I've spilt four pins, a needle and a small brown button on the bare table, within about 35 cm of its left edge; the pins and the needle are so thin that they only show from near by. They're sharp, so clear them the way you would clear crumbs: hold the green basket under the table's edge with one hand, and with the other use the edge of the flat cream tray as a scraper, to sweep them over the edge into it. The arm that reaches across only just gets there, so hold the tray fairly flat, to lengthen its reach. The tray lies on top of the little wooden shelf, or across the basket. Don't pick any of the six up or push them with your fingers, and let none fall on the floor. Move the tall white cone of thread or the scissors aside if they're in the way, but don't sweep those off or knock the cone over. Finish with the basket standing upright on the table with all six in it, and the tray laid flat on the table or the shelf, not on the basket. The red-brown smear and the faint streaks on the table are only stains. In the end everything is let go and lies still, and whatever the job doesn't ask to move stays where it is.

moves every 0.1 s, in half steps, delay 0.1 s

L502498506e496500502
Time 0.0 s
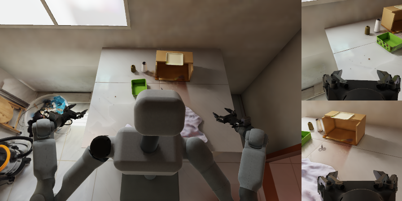C562 R607759371472558576594500534090e595724227 L383757379534559574591502458089e379725240

L512492521504504500500e487498513
L527484544510508497500e474494526
L541478565514510495500e461490541
L556474582516510495500e450486556
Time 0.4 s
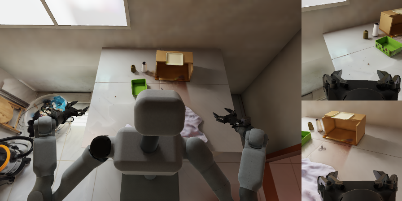C562 R607759371472558576594500534090e595724227 L386754386537554575589503454089e375724244

L571468595517512491500e443482570
L587462602519514487500e440480586
L598462607519512485500e439476599
L608462609517508481500e442472612
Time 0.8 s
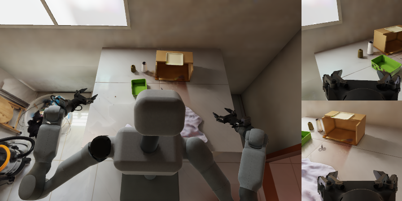C562 R607759371472558576594500534090e595724227 L402746406547540579585503448089e363720260

L616468606512506477500e449466626
L617478602506502477500e457464635
L617494598500498476500e468460645
L617508590494494476500e482458650
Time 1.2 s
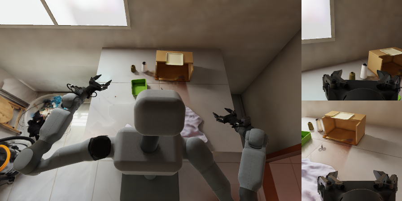C562 R607759371472558576594500534090e595724227 L425739428554525581584493446089e354713286

L610532581486488479500e497458653
L603552569481484483500e511460652
L592574554475482488500e526456649
L577590541472478494500e540454644
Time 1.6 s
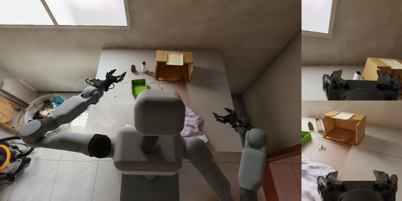C562 R607759371472558576594500534090e595724227 L447746445549525584587475457089e354705317

L564606526470476500500e552458637
L549612509470476506500e561462626
L532616494469474512500e566466612
L517610483471474516500e571468599
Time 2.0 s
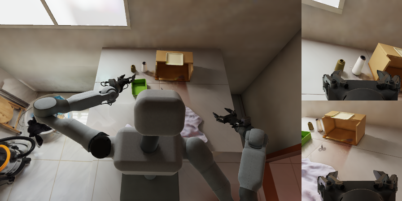C562 R607759371472558576594500534090e595724227 L459767449532543584593468481089e364697344

L506600474475476518500e570472585
L492588468477478520500e567476571
L486572469481482519500e558480556
L484554473485486517500e549484543
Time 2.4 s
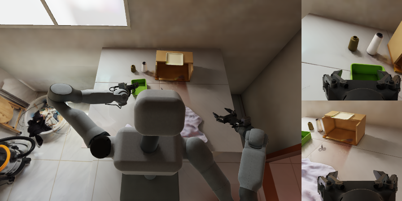C562 R607759371472558576594500534090e595724227 L459787444511561578598479502089e378691361

L484536479491488513500e536490530
L489518489494492506500e521494517
L496508496e508498505
hold
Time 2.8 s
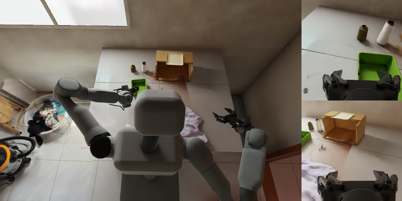C562 R607759371472558576594500534090e595724227 L457793440502567575598486510089e385689367

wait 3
R500500504e504500502
R497500518502498500500e515500509
R493500537504496498500e530498522
R488500557504496498500e545496535
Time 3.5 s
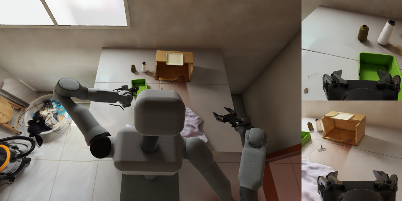C562 R607759373472558577594500535090e598724229 L457793440501567575598486511089e385689367

R481500573506494498500e557496548
R472502588506492496500e568494561
R463502601506490496500e576490577
R452502612506488496500e581486593
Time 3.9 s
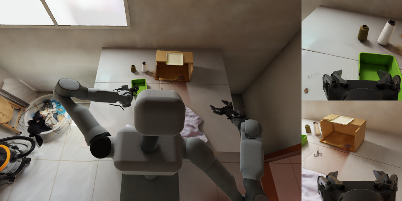C562 R604760388472556578593496537090e608723239 L457793440501567575598486511089e385689367

R442506618506490494500e579480605
R430510623506490494500e576476619
R416514622505488492500e571470631
R410518621503490490500e562464644
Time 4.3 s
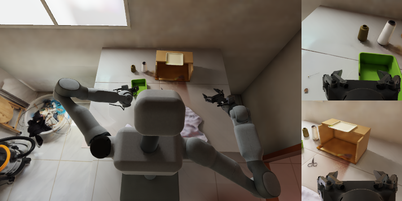C562 R595761411470553579591490540090e623719259 L457793440501567575598486511089e385689367

R402522615501490488500e551458655
R397526609501490484500e538454664
R397530601503492482500e522450669
R394534592503494480500e506444670
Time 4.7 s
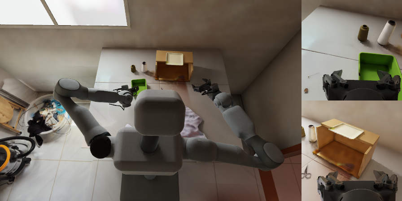C562 R579765434473554580589481542090e632711288 L457793440501567575598486511089e385689367

R395544579500494476500e488442671
R403532573502494472500e470436667
R410522566506496470500e455436660
R418524556508496469500e440438649
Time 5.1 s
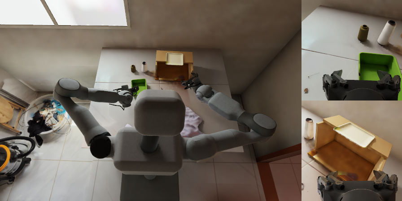C562 R562772450483556581584466542090e629700320 L457793440501567575598486511089e385689367

R425520547508496467500e427440637
R437512543510498465500e419442626
R443500538514498467500e412444612
R448494532514498469500e409448597
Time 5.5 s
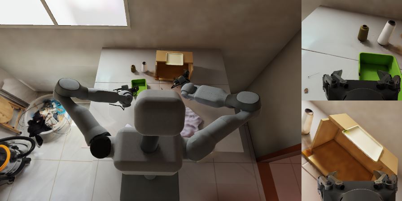C562 R551775460496553585575445538090e616689345 L457793440501567575598486511089e385689367

R456488527514498469500e408454583
R460480525516498471500e411460570
R465478520516498475500e418466556
R469478516515498479500e429472543
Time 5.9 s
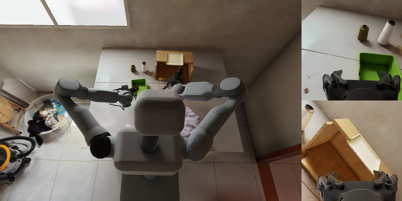C562 R545772465506543590562428530090e599681360 L457793440501567575598486511089e385689367

R475480514511498483500e442478532
R481482509509498487500e458484523
R488486507505498492500e473490512
R494496502e488496505
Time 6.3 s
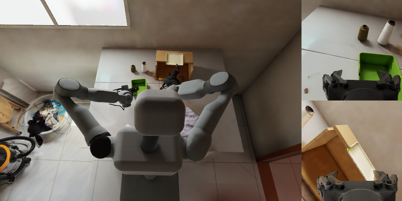C562 R541768467510535593554420525090e589677366 L457793440501567575598486511089e385689367

hold
hold
hold
hold
R505500508507504485460 L500506500500500500460
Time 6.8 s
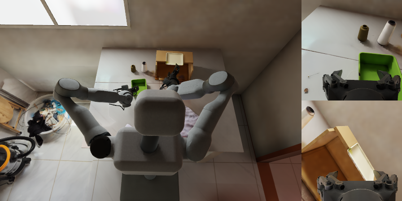C562 R540768467510535593553419525090e587677368 L457793440501567575598486511089e385689367

R507500514510508473460 L502512502500500500460
R499512512510508469460 L502518502500500500460
R497510514510506469468 L502518504502502500473
R495512508505504482479 L500512502500502500485
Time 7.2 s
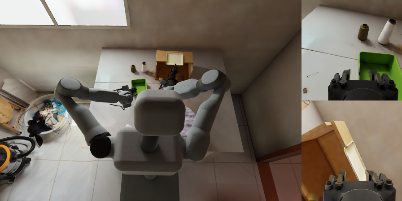C562 R543767470521525595539409516044e580679372 L457795441501566575598486511043e386690368

R496510506505504484490 L500510500500500500494
R503504508507506479500 L502510502
R499508508507504479500e449516522 L502512502
R499508508507504481500e449514520 L500512502
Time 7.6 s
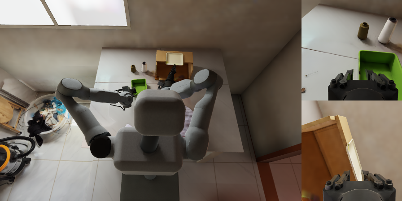C562 R544767472528517595526404510029e572683377 L457797441501566575599486510033e386691368

R497506508507504481500 L502510502
R497508508505504482500 L502510500
R498508506503502486500 L502508502
R500506506505502486500 L502510502
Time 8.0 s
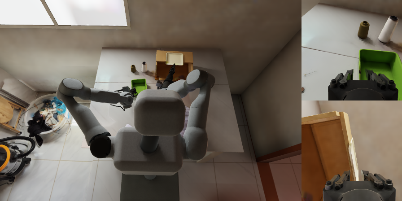C562 R544768474532509594514401505029e564687380 L457799441501566575599486511033e387692369

R502504506507504483500 L502510502
R500508506505506484500e457520511 L502510500
R500508506505504484500e457516509 L502508500
R495502508503500490500 L502510500
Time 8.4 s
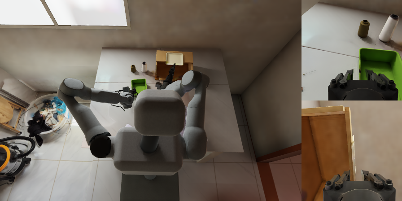C562 R545768475536502593503400501029e559690382 L457800442501566575599486511033e388693370

R501508508 L502510502
R503506508 L500510502e496516500
R504506506 L500508502e494516498
R502504504 L500506500
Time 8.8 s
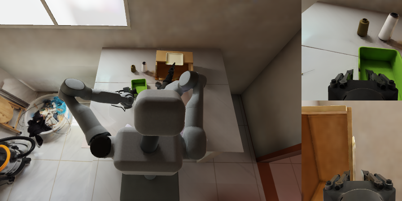C562 R545768477536500593500400500029e556691382 L458802442501566575599486510033e388695370

R500504500
R500504500
R500504500
R500504498
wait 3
R500502500500500500471 L500500500500500500467
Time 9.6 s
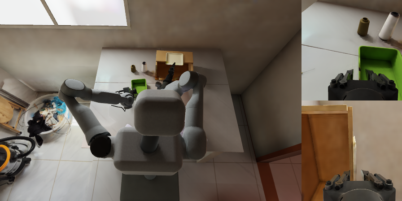C562 R545768477536500593500400500029e556692382 L458803442501566575599486510033e387696370

R500500500500500500471 L500500500500500500467
R500500500500500500482 L500500500500500500479
R500498500500500500495
R500498500500500500495
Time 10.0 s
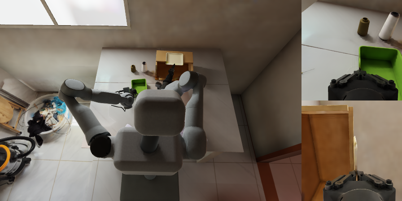C562 R545769477536500593500400500006e556692382 L458803442501566575599486510002e387696370

R500500500500500500495
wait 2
R500498500
hold
R500494500 L500494500
R500490502 L500490500
R500482500500488500495 L500482500
R500476496500474500495 L502478498
R509474491500470500495 L502476498
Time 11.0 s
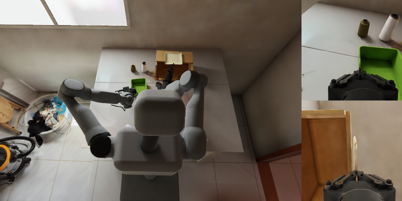C562 R543767477529500596500400500006e557689382 L457800442501566575599487510002e387695370

R514474493500470500495 L502476498
R512474493500472500495 L502476498
R514474493500472498495e570470471 L504476498
R512482495500484498495e557486480 L504484498
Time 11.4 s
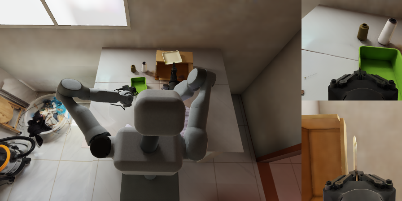C562 R542762476505500600500400500006e565680378 L457796442501566575599487510002e386693368

R526494498 L502494498
R506498500
hold
hold
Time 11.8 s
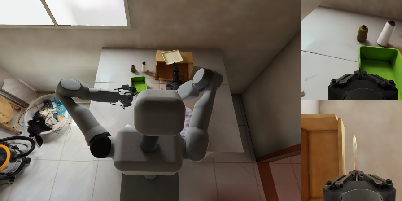C562 R544761475502500600500400500006e571679376 L457795442501566575599486510002e385692368

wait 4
R502506502
R504512506
R504518506e524524500
R504518506e528526498
R510518503500500502495
R506510504
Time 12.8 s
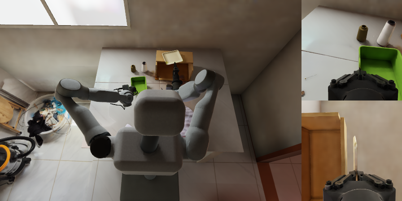C562 R544763476502500600500400500006e574682376 L458795442501566575599486510002e385692368

R504510502
R504510504
R504512504e518516497
R504512504e520516497
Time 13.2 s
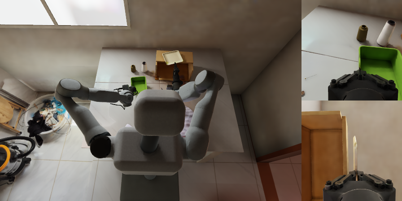C562 R545764477501500600500400500006e575684376 L458795442501566575599486510002e385692368

R508514501498500502495
R506514502
R504510504
R504512504
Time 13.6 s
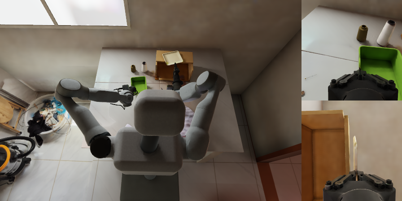C562 R545766478501500600501400500006e577686376 L458795442501566575599486510002e385692368

R502512502
R502514500
R500514500e510518499
R500510500e512516499
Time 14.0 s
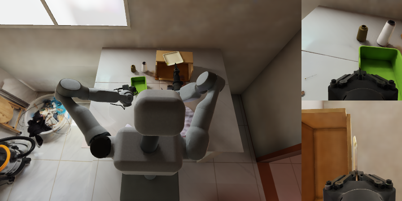C562 R546768478501500600501400500006e577688376 L458795442501566575599486510002e385692368

R504508500
R502504500
hold
hold
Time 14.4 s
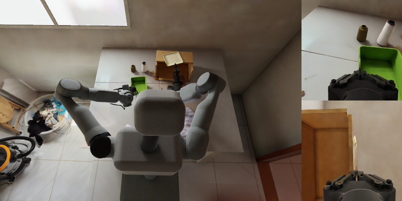C562 R546768478501500600501400500006e579689376 L458795442501566575599486510002e385692368

R500502500500498500521
R500502500500498500521
R504502500500500500517
R502502500500500500505
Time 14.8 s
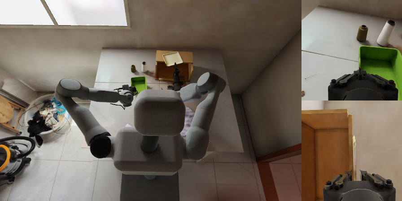C562 R546768478500500600501400500023e579689376 L458795442501566575599486510002e385692368

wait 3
R492500499
R486500495
R477498494500502500500
R472500494
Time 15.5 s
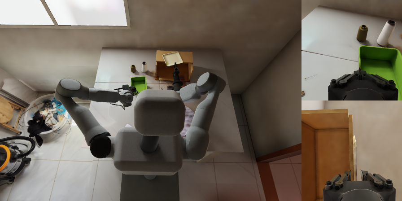C562 R545769478501500600501400500025e578689376 L458795442501566575599486510002e385692368

R470500494
R476500494
R477500494500500500500
R479500493
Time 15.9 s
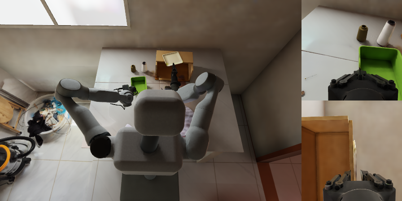C562 R542769477502500600501400500025e577690377 L458795442501566575599486510002e385692368

R480502495
R486500497
R488500497500502500500
R486498497
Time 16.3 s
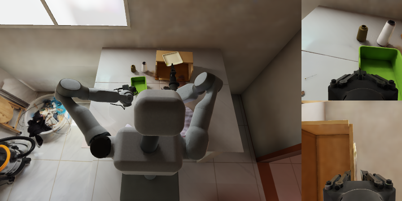C562 R540769476502500600501400500025e575691377 L458795442501566575599486510002e385692368

R482500495
R484500495
R486500495
R484500495
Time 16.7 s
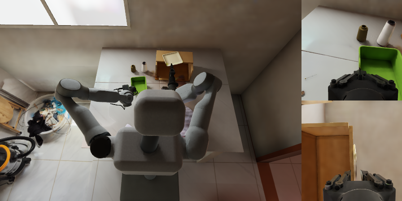C562 R538769476503500600501400500025e575691378 L458795442501566575599486510002e385692368

R484500495
R484500495
R484500497
R484500497500500500500
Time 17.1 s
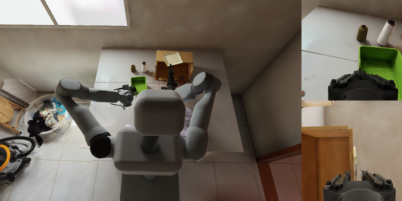C562 R536769475503500600501400500025e574691378 L458795442501566575599486510002e385692368

R486500497
R488498497
R492498499
R494500498
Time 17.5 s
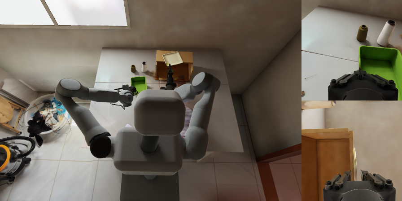C562 R534769475503500600501400500025e573692379 L458795442501566575599486510002e385692368

R494500498
R494498498
R494498498
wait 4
R500500500500502500475
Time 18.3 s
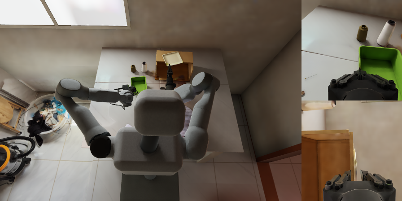C562 R534769474503500600501400500025e573692379 L458795442501566575599486510002e385692368

R500500500500502500475
R498500500500500500484
R502502500500500498495
R502502500500500500495
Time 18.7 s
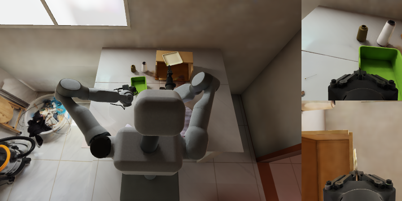C562 R534769474504500600501400500006e573691379 L458795442501566575599486510002e385692368

R502500500500500500495
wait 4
R500494502
R500490502
R500482498500486500495
R500478494500474500495
R512474493500472498495
R512472495500472498495
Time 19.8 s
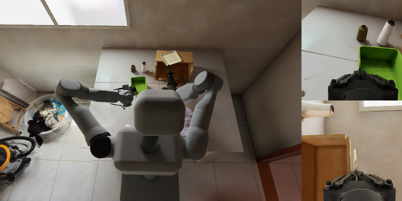C562 R532766474490500600501400501006e575687377 L458795442501566575599486510002e385692368

R512470495502470500495
R512472495502470500495
R514484501500486498495
R514490505e515494491
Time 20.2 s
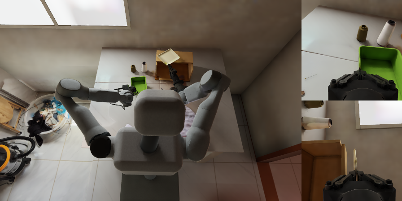C562 R532762472470500595501400501006e580680373 L458795442501566575599486510002e385692368

R502494502e512502495
hold
hold
hold
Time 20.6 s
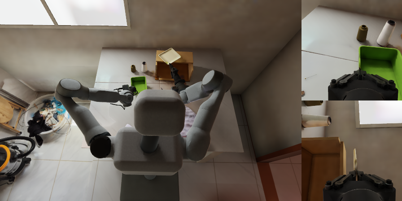C562 R533761472469500595500400501006e582679371 L458795442501566575599486510002e385691367

hold
L494500504e500496498
L477500516502502502498e496490494
L448500532504502504498e489482487
L417500546508500505498e483476479
L392498556511500507498e478470471
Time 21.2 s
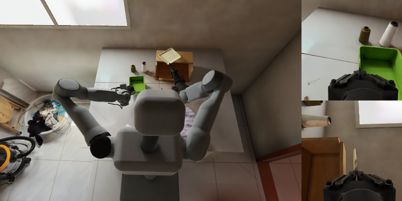C562 R533760472470500595500400501006e582679371 L452795446502565576599487508002e383689365

L366496558509500507498e473466464
L343492555509500509498e469462456
L323490546509500509498e468462450
L312490529507502510498e468462446
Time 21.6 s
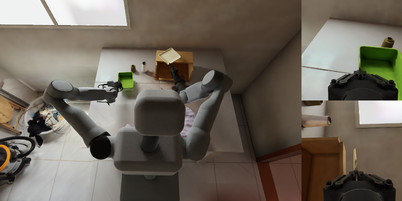C562 R533760472470500595500400501006e582679371 L426794455502560580599491505002e378682358

L298488512505502508498e466466440
L297490490502502506498e466470438
L299492470500500506498e467476436
L312496449496502504498e470482438
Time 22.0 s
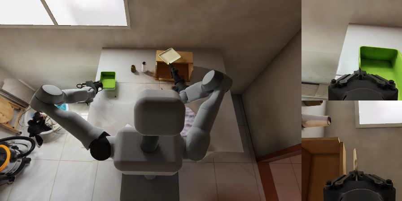C562 R533760472470500595500400501006e582679371 L389793455503559581600494501002e371676346

L327498434494502500498e472486438
L342502421494502498498e474492442
L366506413494502496498e476498448
L388510412492502497498e479500453
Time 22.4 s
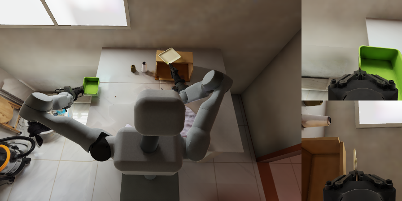C562 R533760472470500595500400501006e582679371 L358794441507562578600492498002e365673334

L410510420492502497498e483502461
L429508433494500494498e488504469
L450506449e490504477
L468502470498500498498e495502486
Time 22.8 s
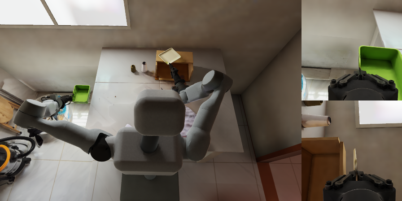C562 R533760472470500595500400501006e582679371 L343796425511566574599487497002e362674327

L487498489e498500494
L490496501
L496498502
L496498500
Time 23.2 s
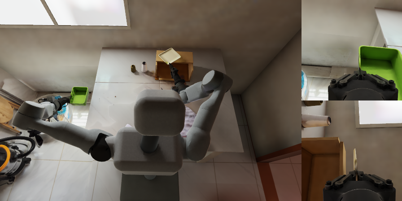C562 R533760472470500595500400501006e582679371 L340797422512566574599486497002e362674325

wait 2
R489498493500494498495e504496496
R464488468496484496495e517478483
R440476438491472493495e530456464
R424464413491464489495e541442449
R423460403493462486495e542442443
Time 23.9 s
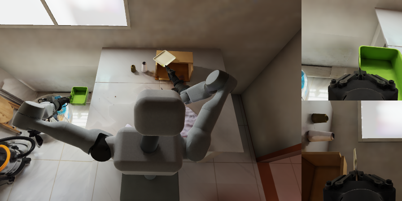C562 R522758463455506589495400504006e586674367 L340797422512566574599486497002e362674325

R435464408497468490495e536454447
R462472439500480494495e526470464
R488490473498492498495e513486483
R502496496
